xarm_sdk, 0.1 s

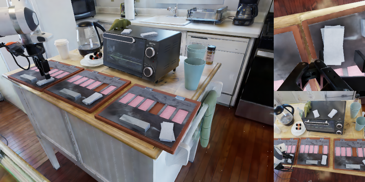R 398 239 44, 0 -2 -100, 22 98 -2, 59. Camera 1 -567 410, 71 47 -52, 54 -84 -3
arm.set_servo_cartesian([398.5, 239.5, 43.7, -179.0, 0.5, 167.4])
arm.set_gripper_position(564)

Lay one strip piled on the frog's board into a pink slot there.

arm.set_servo_cartesian([389.4, 234.1, 40.8, -179.9, -0.1, 167.6])
arm.set_gripper_position(560)
